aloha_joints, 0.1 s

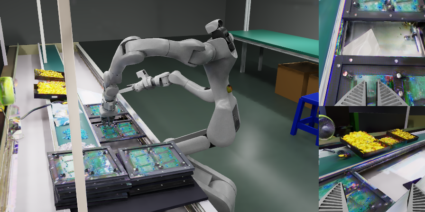R joints -78 0 1 -125 0 -46 -1, 512 -250 108, 94 -4 -33, -4 -100 2, 118. L joints -41 46 145 -101 -95 18 -4, 432 140 10, 34 -39 -86, -75 -66 0, 17. Base. Camera -533 1759 806, 34 -88 -34, -93 -36 0
[-0.713, 0.811, 2.536, -1.757, -1.660, 0.310, -0.070, 0.14, -1.360, -0.003, 0.015, -2.173, -0.007, -0.799, -0.021, 0.98, 0.000, 0.000, 0.000]

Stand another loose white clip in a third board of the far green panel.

[-0.713, 0.808, 2.533, -1.762, -1.669, 0.317, -0.053, 0.00, -1.360, -0.003, 0.015, -2.173, -0.007, -0.799, -0.021, 0.98, 0.000, 0.000, 0.000]
